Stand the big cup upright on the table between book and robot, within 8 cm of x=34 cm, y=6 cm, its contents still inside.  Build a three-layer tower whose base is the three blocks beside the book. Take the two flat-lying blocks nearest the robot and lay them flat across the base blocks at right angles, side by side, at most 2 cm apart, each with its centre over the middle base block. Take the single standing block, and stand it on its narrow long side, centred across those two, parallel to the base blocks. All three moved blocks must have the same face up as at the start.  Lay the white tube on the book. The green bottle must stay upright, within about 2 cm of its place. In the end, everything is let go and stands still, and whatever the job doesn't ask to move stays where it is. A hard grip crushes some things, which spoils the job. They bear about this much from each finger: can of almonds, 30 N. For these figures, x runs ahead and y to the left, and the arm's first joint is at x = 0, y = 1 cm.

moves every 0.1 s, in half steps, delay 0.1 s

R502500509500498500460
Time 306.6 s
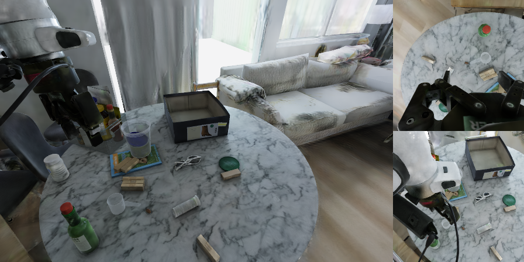C535 R440565335517598488416521550088e342476262

R502500515501496502460
R508500554505486505460
R514500593506478510470
R523498641508466517480
R533500673509460521490
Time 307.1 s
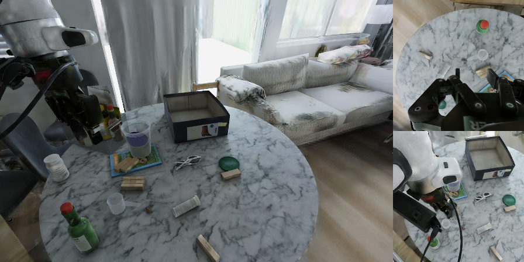C535 R439565341516598491413518545049e346475265

R543522692508456525500
R549546700507454527500
R551576701505452526500
R552598701503452526500
R554612702501452525500
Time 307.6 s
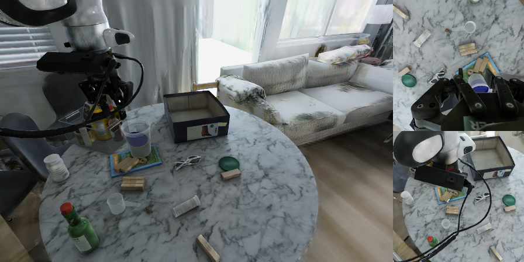C535 R442571373503600500402503520044e365471286

R554618704499452525500
R555612700500452523500
R552606697498454522500
R541590661497462520500
R531576627498470516500
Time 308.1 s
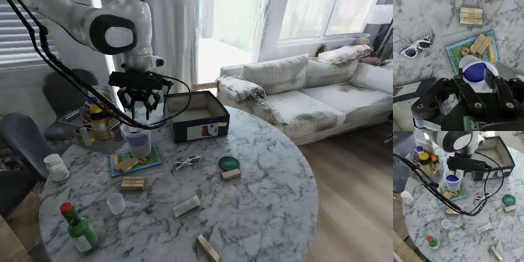C535 R449594409488599498401487490044e385481321

R523552581499482512500
R518532547500488508500
R514510525502494507500
R508498515503496505500
R504490509503498505500
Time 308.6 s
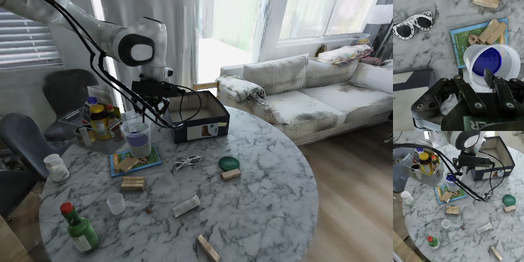C535 R452603418485599496403484483044e392492334

R502490509
R500490508
R500492508
R500494506
R503496505
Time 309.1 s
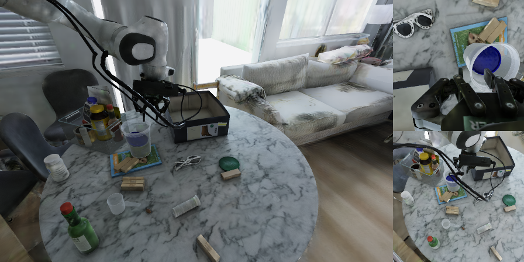C535 R452602419483599496403483483044e392492334

hold
hold
hold
hold
hold
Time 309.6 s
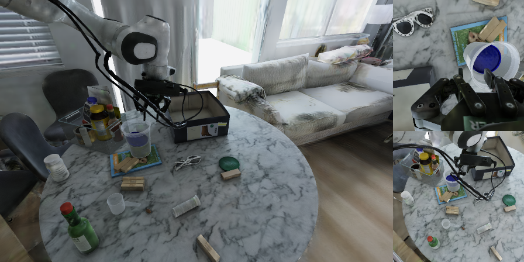C535 R452602419483598497403482482044e393493334

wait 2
R497514497
R495526496
R493542496
R492550498
R492550498
R494542498
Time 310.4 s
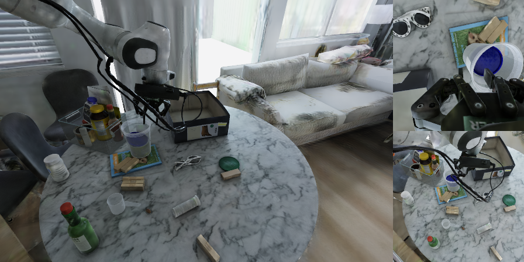C535 R451607419482598495403481482044e394494335

R494534498
R496526499
R496524499
R497524497
R497522497
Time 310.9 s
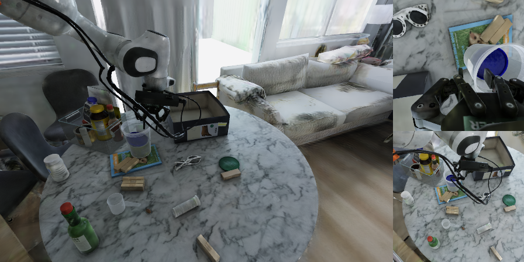C535 R450612419481598495403481483044e394496337

R497518497
R497516497
R498512499
R499508498
R499506498
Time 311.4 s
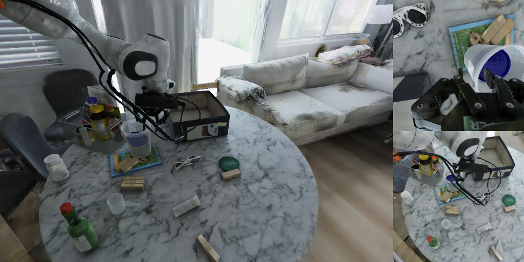C535 R450614419481598495403481483044e395496337

R499506498
R499506498
R497504497
R497500497
R497496497
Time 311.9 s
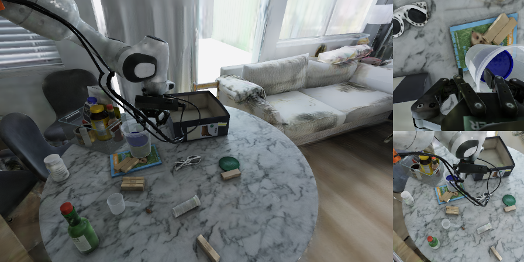C535 R450616419483598496403482482044e394496337

R497492497
R497492497
R497492497
R499494498
hold
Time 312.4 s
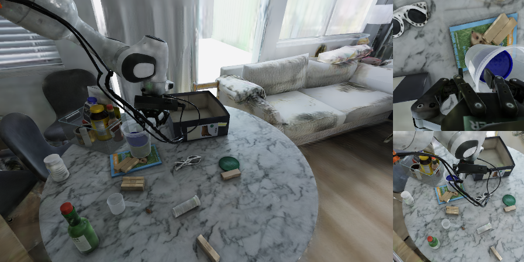C535 R450615418483598497403482482044e394496337

hold
hold
hold
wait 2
R499502502500500500460
R499502502500500500460
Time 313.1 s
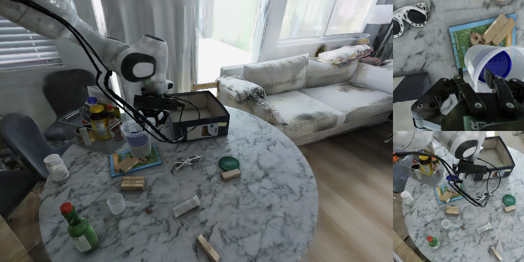C535 R450615418483598497403482482043e394495336

R499502502500500500460
R499502502500500500470
R499502502500500500480
R499502502500500500490
hold
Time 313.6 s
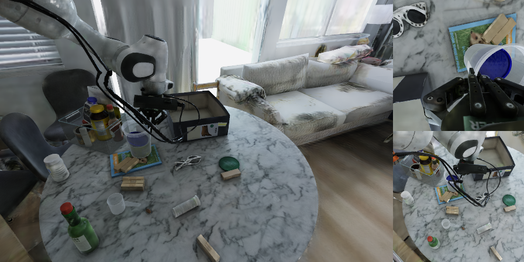C535 R450615418483598497403482482004e394495336

hold
R502494501
R502488501
R502466501
R502446501
R494440492
R485442479
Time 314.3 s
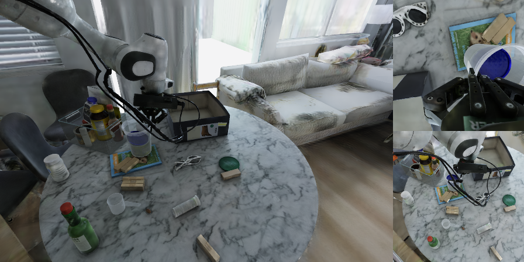C535 R450611419483599498403483482004e393494335

R461456446
R441472413
R418482384
R406484366
R399482356
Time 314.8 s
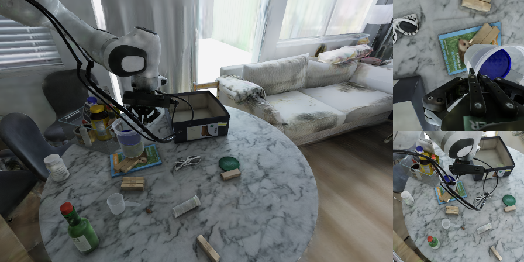C535 R443608410481598497403481483004e389487328

R394480350
R394478349
R394478350502496494497
R395480353502498494497
R397482355502498494497
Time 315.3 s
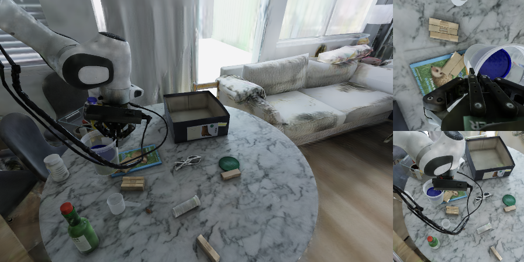C535 R425608386480598496404480483004e378475311

R403496363502498494497
R411508372502500492497
R432522400504500493497
R451532428504500493497
R476530460502500494497
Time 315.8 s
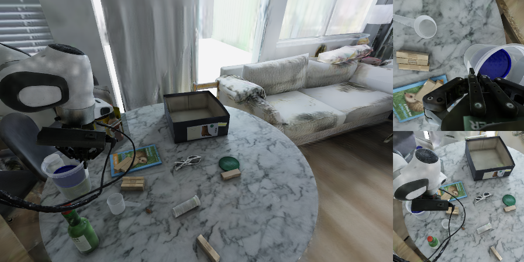C535 R408612363481598496404480482004e368470293

R490528485
R500516500
R504510507
R506504510
R506502510
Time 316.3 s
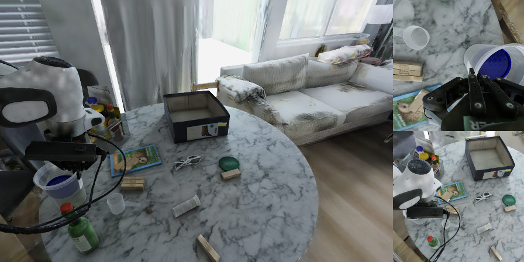C535 R405616359482598496403482482004e367470292

R506500510
R506500510
R504500507
R504500507
R505500505
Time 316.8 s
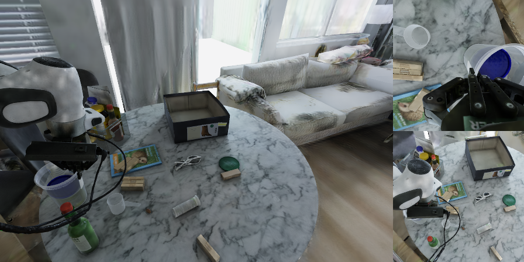C535 R405616359483598497403482482004e367470292

R503500505
R503500503
hold
hold
hold
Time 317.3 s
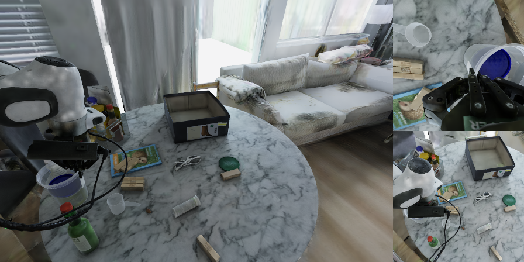C535 R406616360483598497403483482004e367470293

hold
hold
R499500498500500500537
R499500498500500500537
R499500498500500500534
R499500498500500500524
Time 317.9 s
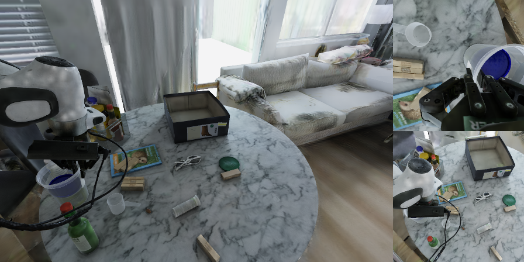C535 R406616360483598497403483482025e368470293

R499500498500500500515
R499500498500500500505
R499492498
R499486498
R499456498
R499426498
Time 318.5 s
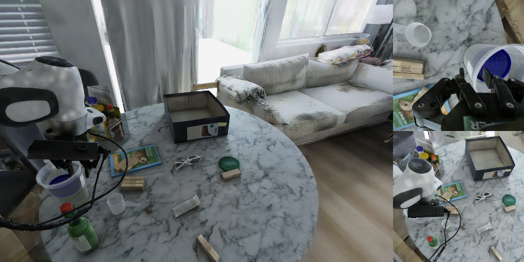C535 R406616360483598497403482482040e367470291

R503408505501496498500
R509402511501492496500
R525442538503470490500
R539486563503450488500
R550542597504426487540
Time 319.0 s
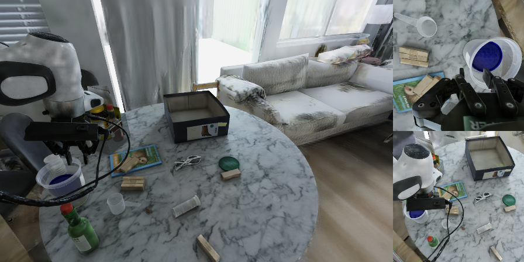C535 R408605364485599497405485473040e365470288

R562584623504412485540
R571616640506404485540
R574634647506400485535
R568634629507414489526
R559628610507428491516
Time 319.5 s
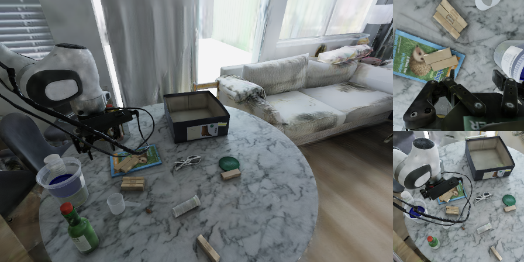C535 R417617384496600498432496427077e374474308

R541608576504452495507
R530588550503472497500
R519562528502484499500
R516542519502492499500
R513522512502496499500
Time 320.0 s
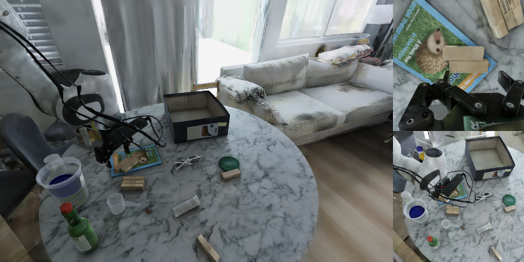C535 R422635395500600498452498412088e383484328

R511510511
R510502509
R508500508
R509498507
R509498507
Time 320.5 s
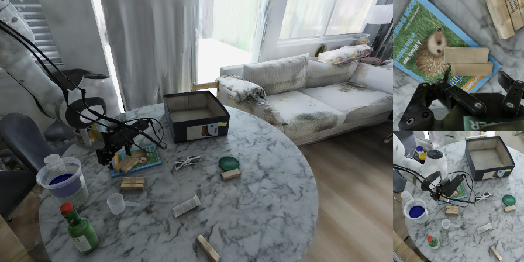C535 R423638395500600498452499412088e384486330

R507500504
R505500504
hold
hold
hold
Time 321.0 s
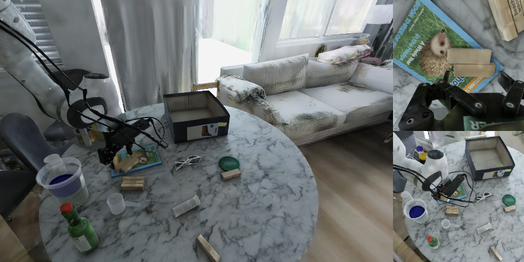C535 R424637396500600500453500412088e385486330

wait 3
R500506500
R500512500
R500512500
R500516500
R499518502
R499518502
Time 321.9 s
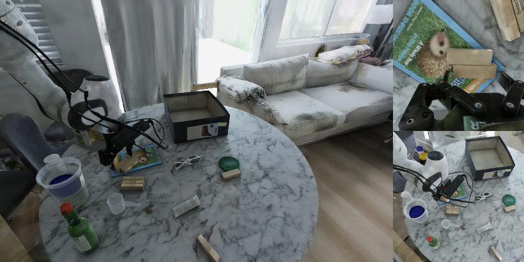C535 R424639396500600500453500412088e385487331

R499514502
R501510502
R501506502
hold
hold
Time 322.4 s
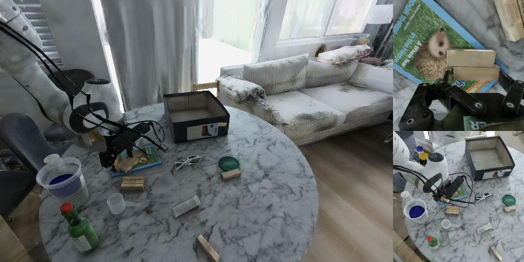C535 R424642396500600499453500412088e386488332

hold
hold
R500500500502502501460
R500500500502502501460
R499500498502502501460
R499500498500500500460
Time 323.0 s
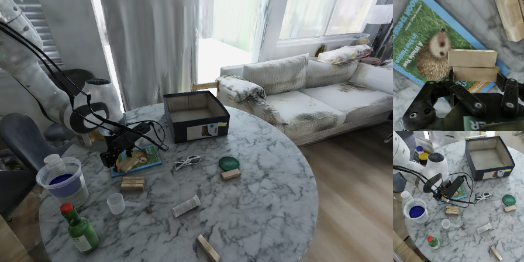C535 R424642397500600500453500412074e386488332

R497494497499500502460
R497488497499500502460
R500464492
R503440488500496500490
R523428463499480502490
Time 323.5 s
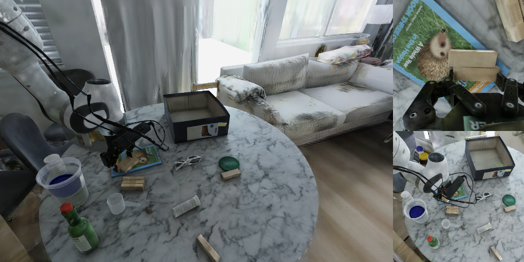C535 R424641397500600500453501412074e387488331

R538422436498466501490
R562436395498448501490
R576454367498436501490
R572476366498436501490
R561492378498440501490
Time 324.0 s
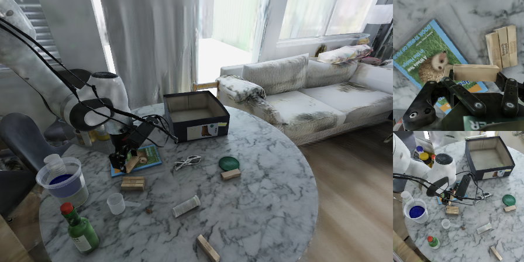C535 R437633385500600501477501403074e388483323

R534506416498456501490
R511514451500470500490
R495516480500484500490
R489520493500490500490
R490516497
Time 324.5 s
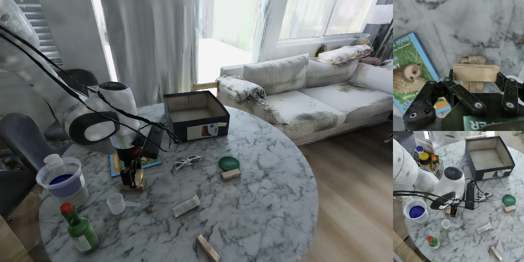C535 R444636372499600500499500400074e392483318

R495512496
R497506497
R499502498
hold
hold
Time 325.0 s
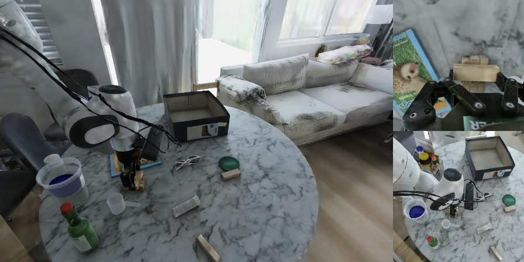C535 R443637372499600500501500400074e393483319

hold
hold
hold
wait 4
R499498498500500500514
R499498498500500500514
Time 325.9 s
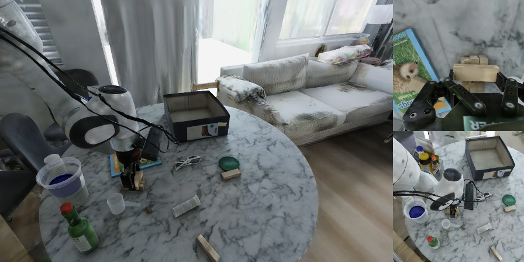C535 R443637372499600500501500400074e393483319

R498498499500500500514
R500498500500500500508
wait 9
R500490500
R500484500
R498462501500502500500
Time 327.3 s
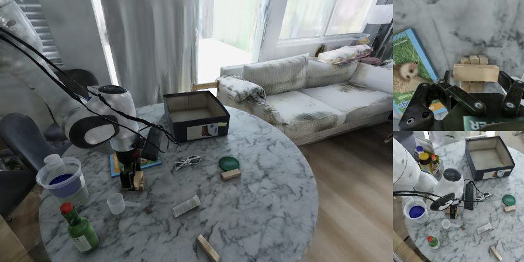C535 R443637372500600500501500400088e392483318

R495444503500504500500
R479442525498522501500
R464448548498538501500
R446478585497562503500
R433506616497576503500
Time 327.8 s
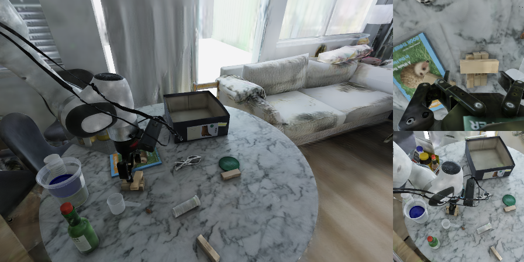C535 R441628378501600502487502401088e388481317

R438534614495572503500
R449556602495564503500
R476564566495544503500
R498564539495528503500
R511550520496518501500
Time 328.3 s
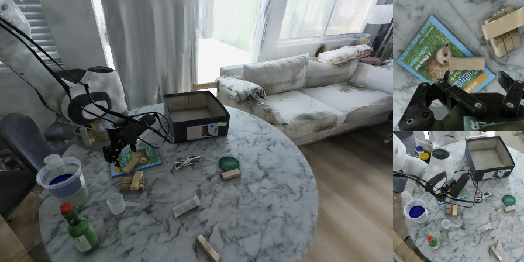C535 R430632393499600501456501410088e387483323

R515538512496512499500
R511526513499508498500
R508520515499506498500
R506516514
R505516514
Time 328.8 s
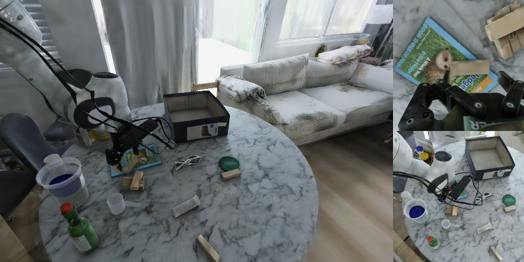C535 R432635393499600501453500412088e389485326

R505516512
R505516512
R503516511
R504512507
R503508505
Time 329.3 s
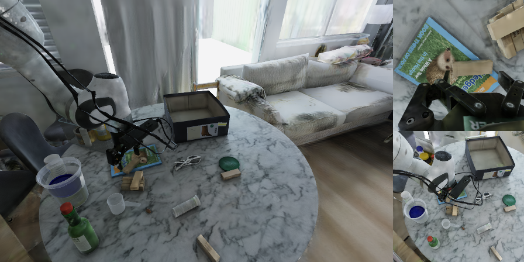C535 R432637394500600500452500412088e389486328

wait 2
R501496498
R499496498
R499496498
R499496498
R499496498
R499496498
R499496498
R499496498
R502502494500492500500
R504506493500484500500
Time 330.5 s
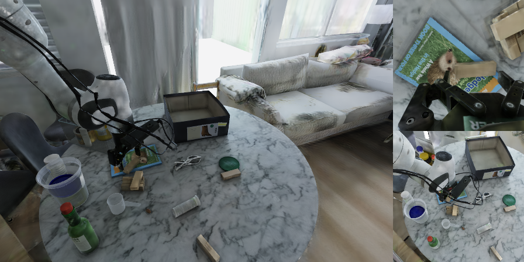C535 R432638395500600500451500413088e389487329

R507510491500482500500
R507514491501484502500
R504520493501486502500
R504524495501490502500
R499524496501492502500
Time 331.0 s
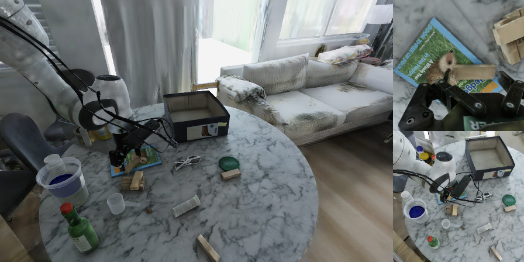C535 R433638394501600500457500410088e390488329

R498524499501494502500
R498520499501494502500
R498516499501494502500
R500512500501494502500
R500510500
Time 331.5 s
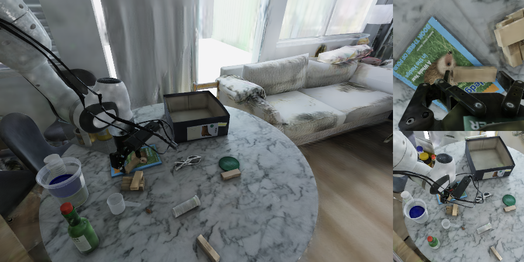C535 R433640394501600499458500409088e390489330

R500510500
R500510500
R500508500
R499506502
hold
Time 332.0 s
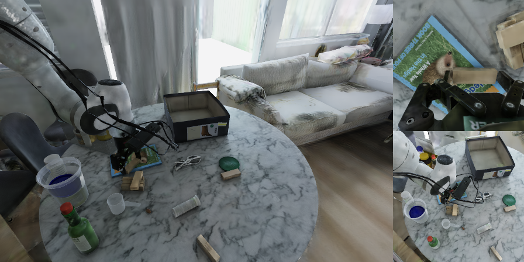C535 R433641393500600500460500408088e392489330

hold
R501498504
hold
hold
hold
hold
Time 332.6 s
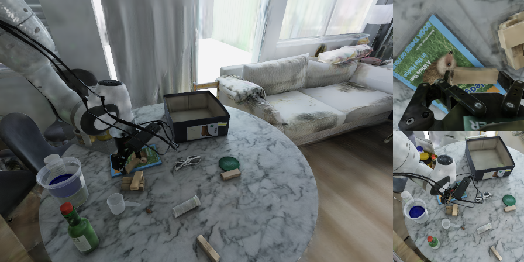C535 R433641394500600500461500408088e392489330

hold
hold
R499500498500502500460
R499500498500502500460
R499500498500502500460
R499500498498500499460
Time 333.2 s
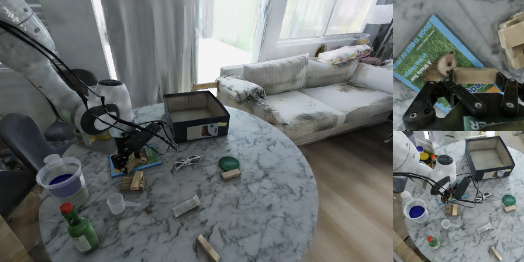C535 R434641394500600500460500408074e392489330

R499494498498500499460
R499488498498500499460
R498460491498498499490
R500434485498494499490
R503418453498476499490
R506408419498458499490
